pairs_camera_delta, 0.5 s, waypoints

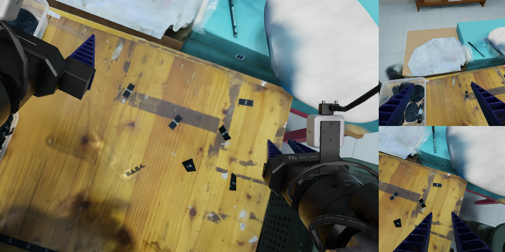R 152 29 635, -20 -49 85, 98 -4 20, 36. L -168 -129 461, 22 -64 74, 89 44 11, 103. Camera 704, 19 -11 -97

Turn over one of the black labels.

R: position x=-130 y=+32 z=+41 rotation rx=-23.9 ry=+4.2 rz=-24.2 grip=+1
